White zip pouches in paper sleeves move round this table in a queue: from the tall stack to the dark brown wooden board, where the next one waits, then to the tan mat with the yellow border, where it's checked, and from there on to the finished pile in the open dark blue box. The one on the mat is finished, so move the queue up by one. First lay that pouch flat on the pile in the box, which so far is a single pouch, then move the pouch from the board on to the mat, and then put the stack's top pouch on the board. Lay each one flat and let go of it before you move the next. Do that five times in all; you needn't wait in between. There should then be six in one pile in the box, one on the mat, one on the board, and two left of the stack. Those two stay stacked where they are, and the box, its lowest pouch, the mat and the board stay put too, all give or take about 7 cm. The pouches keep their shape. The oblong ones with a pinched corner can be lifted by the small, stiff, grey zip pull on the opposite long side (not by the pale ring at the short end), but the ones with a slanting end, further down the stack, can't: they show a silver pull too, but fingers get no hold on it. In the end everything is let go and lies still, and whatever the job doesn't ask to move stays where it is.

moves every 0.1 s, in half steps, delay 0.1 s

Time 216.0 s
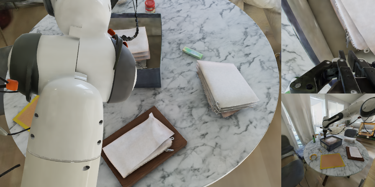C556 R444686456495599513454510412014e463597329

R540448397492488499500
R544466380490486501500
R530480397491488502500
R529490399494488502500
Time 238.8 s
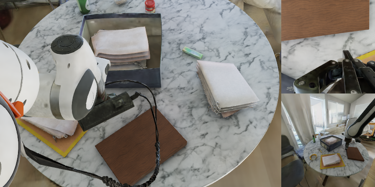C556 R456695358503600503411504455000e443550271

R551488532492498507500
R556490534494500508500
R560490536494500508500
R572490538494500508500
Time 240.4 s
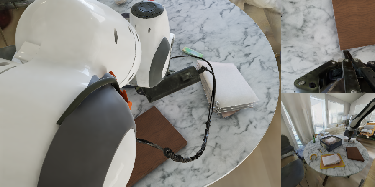C556 R498687372503600502408503460000e468553278

R570502529494500505500e558524527
R574504528494500505500e559528529
R576506530492500507500
R583502532492500507500
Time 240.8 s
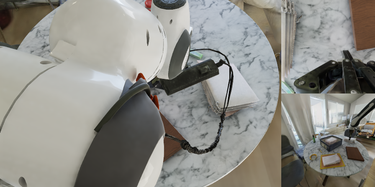C556 R510685375502600503408503462000e474555280

R566506528492500507500
R572510528494500505500
R577512528493500504500
R590512531493500504500
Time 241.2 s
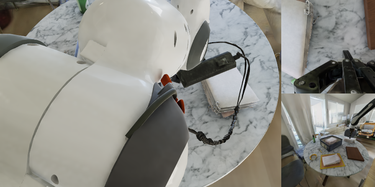C556 R520683379502600503407503463000e480558282

R572514525491500505500
R575516525492500507500
R580516526491502505500
R591516530491502505500
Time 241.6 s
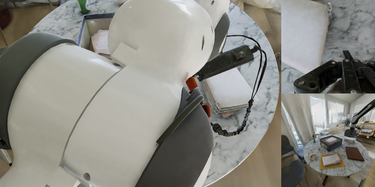C556 R531681382502600503407503465000e486561284

R575518523491500505500
R577522526491500505500
R582524525491500505500
R593522528493502504500
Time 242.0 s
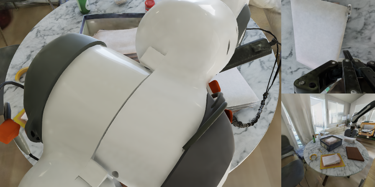C556 R542679386501600503406502466000e491565286

R576524521493502504500
R581528523490502503500
R585532522490500503500
R590532525490500503500
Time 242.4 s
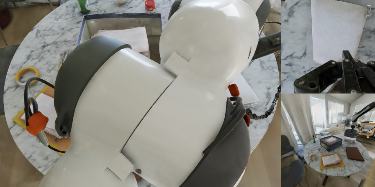C556 R553677389501600504405502468000e497570288

R578534520490500503500
R570544517490502503500e539572551
R561552513490502503500
R552554511490500503500
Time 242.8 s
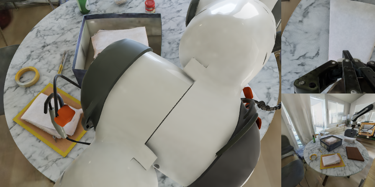C556 R563676393501600504405503469000e502576292

R543554510490500503500
R536552506490500503500
R533550501490500503500
R530548498490500503500
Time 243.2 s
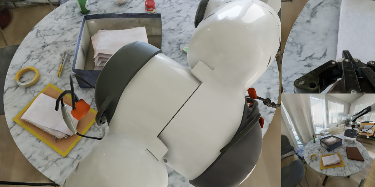C556 R569678395501600504405503469000e504581295

R529548496490500503500
R529548496490500503500
R526548496489500502500
R520548493487500503500
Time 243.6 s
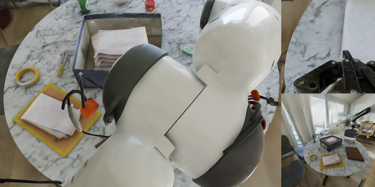C556 R572679396501600505405502470000e506583296

R513546491487500503500
R509544489489498502500
R508544488489498502500
R508544485489498502500
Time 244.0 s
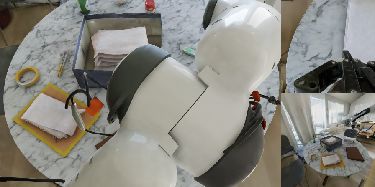C556 R573679397500600505405502470000e506585297

R508544485489500502500
R508538491490500501500
R507526496494500500500
R504512499
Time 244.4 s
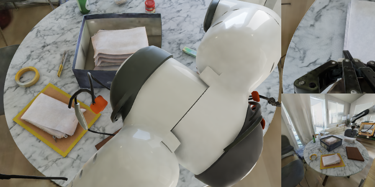C556 R573684395499600501405500469000e507588299

hold
R502494499
R500492497
R497496497
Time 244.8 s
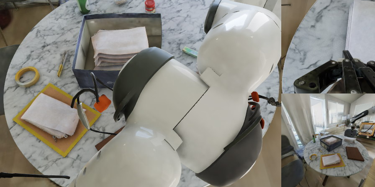C556 R574685396500600500405500469000e508589300

R496498498
R495498497
R495498497
R496498495
R496498495
R496498495
R496498495
R496500495
R497500497
hold
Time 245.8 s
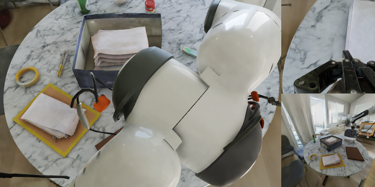C556 R574685396500600500405500469000e507589300

hold
hold
hold
hold
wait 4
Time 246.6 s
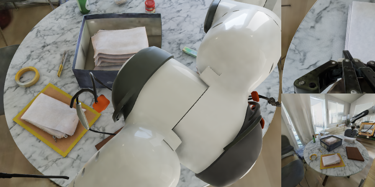C556 R574685395500600499405500470000e507589300

hold
R500512503
R500524503
R500546503
R501564504
R504574505
R505576506
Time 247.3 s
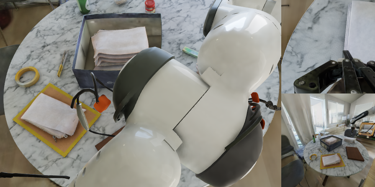C556 R573690395499600499405499470000e508589300

R508564509
R508550509
R509536511
R509530511
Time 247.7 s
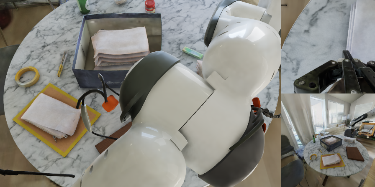C556 R573698394499600500405499470000e509592300

R505524509
R501522507
R495518507
R491514505
